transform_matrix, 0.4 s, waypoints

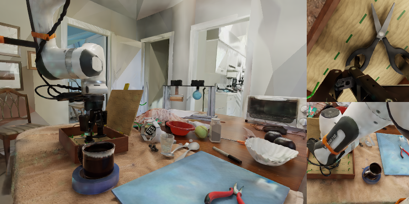R 410 190 36, 0 -2 -100, 84 54 -1, 61. Camera 166 -401 233, 68 73 -9, 74 -68 3
matrix: -0.539 0.842 0.003 0.410 0.842 0.539 -0.016 0.190 -0.015 -0.006 -1.000 0.036; gripper: 0.061

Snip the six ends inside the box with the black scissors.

matrix: -0.989 0.150 -0.006 0.411 0.150 0.988 -0.025 0.185 0.002 -0.025 -1.000 0.040
